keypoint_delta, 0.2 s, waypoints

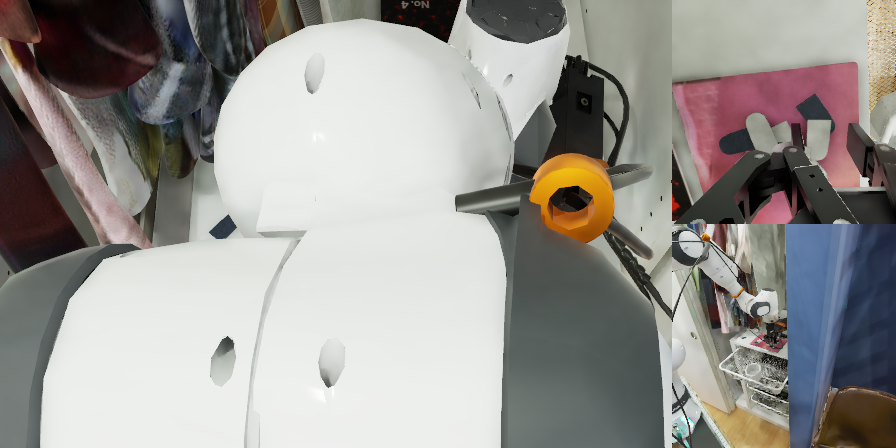R 113 832 403, 0 100 0, -16 0 -99, 38. Camera 869, -2 90 44, 100 2 0

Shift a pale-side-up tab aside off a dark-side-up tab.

R504516506501500506501500496
